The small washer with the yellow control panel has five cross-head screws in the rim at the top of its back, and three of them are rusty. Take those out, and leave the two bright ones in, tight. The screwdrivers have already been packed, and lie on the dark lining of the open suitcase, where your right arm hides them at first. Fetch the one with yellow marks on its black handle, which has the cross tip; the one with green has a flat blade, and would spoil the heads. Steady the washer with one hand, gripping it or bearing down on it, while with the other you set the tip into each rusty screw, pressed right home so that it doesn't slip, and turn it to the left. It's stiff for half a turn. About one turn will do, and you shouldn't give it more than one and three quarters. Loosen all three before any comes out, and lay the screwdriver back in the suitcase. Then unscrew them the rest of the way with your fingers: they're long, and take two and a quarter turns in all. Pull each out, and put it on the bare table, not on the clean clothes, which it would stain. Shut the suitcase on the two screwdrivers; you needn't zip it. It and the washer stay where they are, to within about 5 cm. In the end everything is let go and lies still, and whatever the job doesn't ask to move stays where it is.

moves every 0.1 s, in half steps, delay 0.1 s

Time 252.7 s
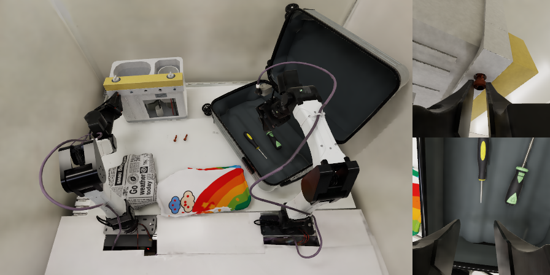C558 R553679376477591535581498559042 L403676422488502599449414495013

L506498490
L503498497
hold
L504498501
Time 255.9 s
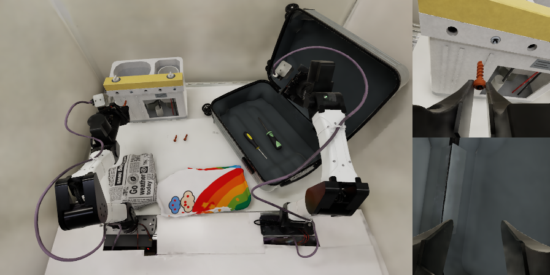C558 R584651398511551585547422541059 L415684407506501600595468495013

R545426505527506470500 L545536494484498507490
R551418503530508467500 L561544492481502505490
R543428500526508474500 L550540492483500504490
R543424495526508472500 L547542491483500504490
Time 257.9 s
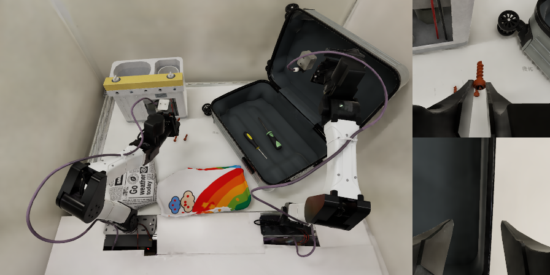C558 R604621395537508593503400508059 L468703395533533589593476474013

R507480492508506497500 L553538508482496502490
R506484491507504498500 L561542509481498503490
R504490495 L561564509476500506490
R501496496 L547582512471500508490
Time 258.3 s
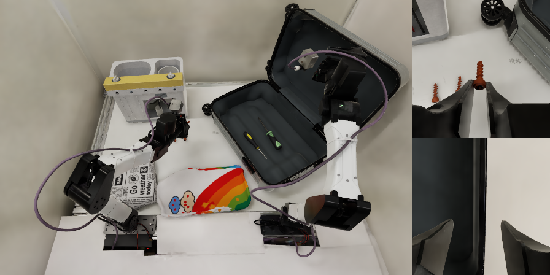C558 R605618394539504592502400504059 L477708394536540584593476471013

L526582515471496508490
R499506502 L515590517470498510490
R499508502 L507586516471498508490
R499506502 L502582518474498507490
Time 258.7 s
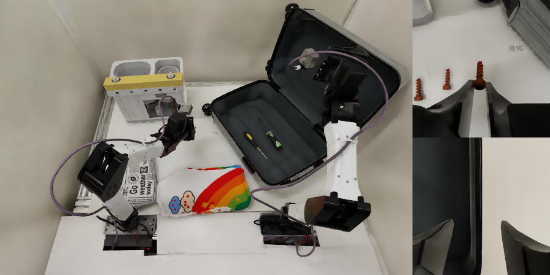C558 R605617394539503592502400503059 L481720394536553577593477472013

R499506502 L499576519476496506490
L493554517483494504490
L496544516490494503490
L497538514493494502490
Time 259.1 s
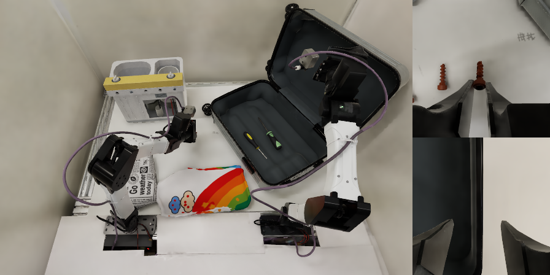C558 R605618394539503592502400503059 L480728394535561571594478473013

L498538516496494500490
L498538516496494500490
L497534518498492499490
L496530520501492498490
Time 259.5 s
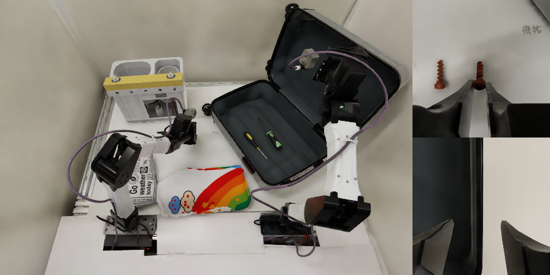C558 R605618394539503592502400503059 L480732393535563569594478473013

L497530523501492498490
L496532520500492500490
L493530517500492500490
L493524517500492500490
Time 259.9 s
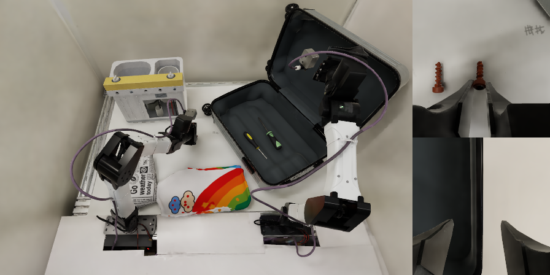C558 R605618394539503592502400503059 L481735394535564569594478473013

L493518517501492498490
L494518515500492500490
L494520515500492500490
L492520514500492500490
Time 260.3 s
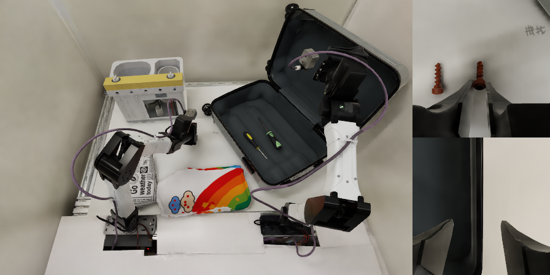C558 R605618394539504592502400503059 L481735394535563569594478473013

L493516512500492500490
L494508510501494498490
L496506505
L495506502
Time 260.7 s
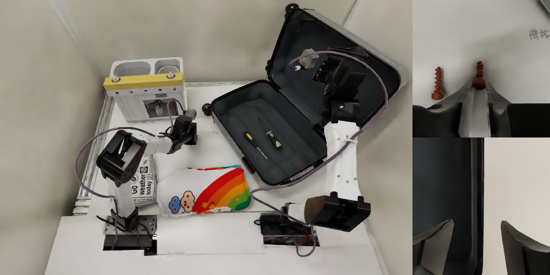C558 R605618394539504592502400503059 L481736396535562570594476475013

L496504500
L494504498
L496504499
L496504499
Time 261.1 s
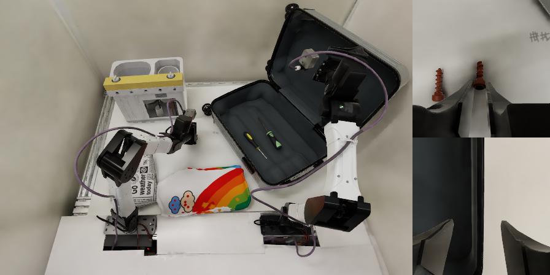C558 R605618394539504592502400503059 L481736396534562571594476475013

L497504497
L497504497
L497504497
L497504497
L497504497
L497504497497500503519
L497504497499500502519
L499504497499500502518
L504496501
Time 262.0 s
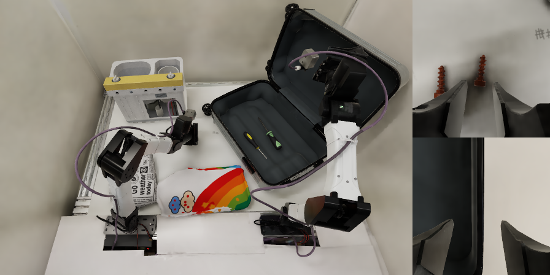C558 R605618394539504592502400504059 L479738395532564570595478477031

L506490502
L506490502
L506490502
L507462494
L508434484
L508408473
L507408477
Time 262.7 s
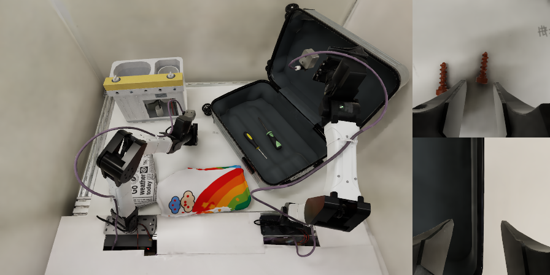C558 R605618394539504592502400504059 L479735394531565569595479477031

L516400476509504495500
L520404476509506495500
L520402471510508497500
L519420479508508497500
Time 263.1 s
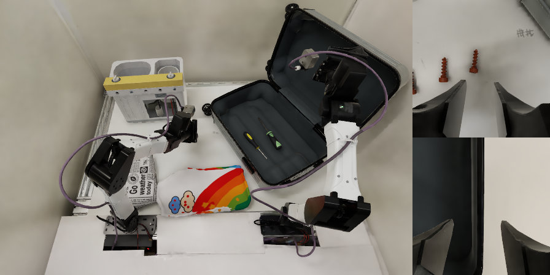C558 R605618394539504592502400504059 L480723391534562571594478474031

L524412484517512496492
L529410486521516495492
L535402482526520495494
L540388481530524495494
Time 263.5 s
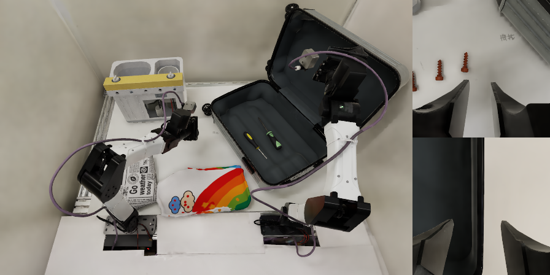C558 R605618394539504592502400504059 L484713390539556573592477468024

L543380485535526494494
L544378487535526492495
L548376487538528491493
L550372488539530489494
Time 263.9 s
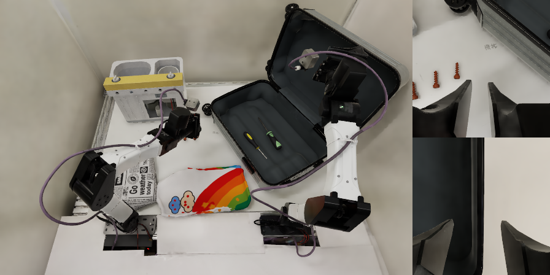C558 R605618394539504592502400504059 L488700388546546576589481458016

L553368486541530488500
R506500513 L556362490542530486500
R511500528 L558360489542530486500
R515500538 L558366490540530486500
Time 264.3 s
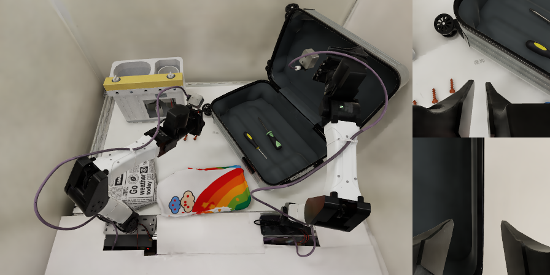C558 R606619395540505592502400504059 L494688388556534576583485446012

R517494545503500499496 L562370496539528488494
R517480543505500498500 L566372502537528487494
R513466533510498497500 L563384503535524488500
R514458536512498496500 L571400515530522490500
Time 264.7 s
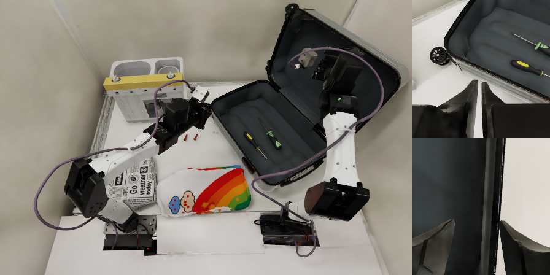C558 R609623402540510591503400509056 L501672390564520574576490436004

R513460537512498496500 L577424522524520494500
R511464537512498496500 L576440526519518497500
R512468539510498495494 L578446531516516498496
R513470537510500497494 L577450535514514497500
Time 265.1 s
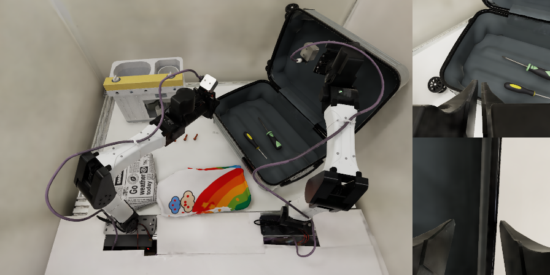C558 R611623408540509591503400509054 L510664395568513572573494432000

R513464537510500495500 L580450538512514496500
R509462525512500496500 L581464540507512498500
R505466510510500495500 L580476542504510501500
R502464501510498495500 L578482542503510503500
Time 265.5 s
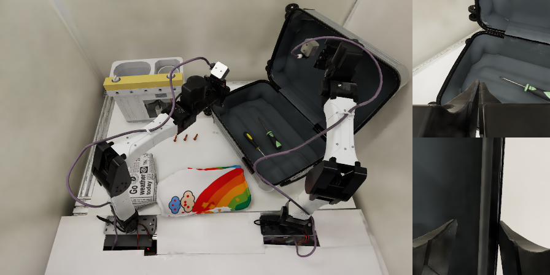C558 R613624413540509591503400509050 L521657405570507571571495430000

R501462498510498495500 L563492527500508504500
R501462498510498495500 L555496519500508506500
R498462499510500495500 L546496514500508506500
R498466499510500495500 L546490514500508504500
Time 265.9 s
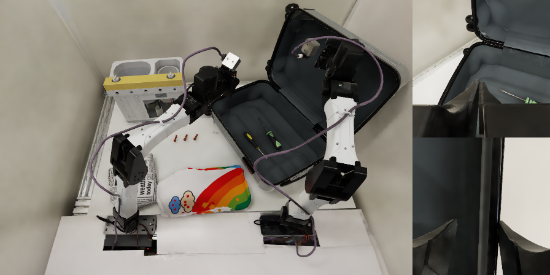C558 R613622413540508591503400507050 L529655412570508571571495430000

R498478499508500497500 L541494510500508504500
R499492502 L536502506498508506500
L532504502498506506500
R499504502 L529504498500506506500
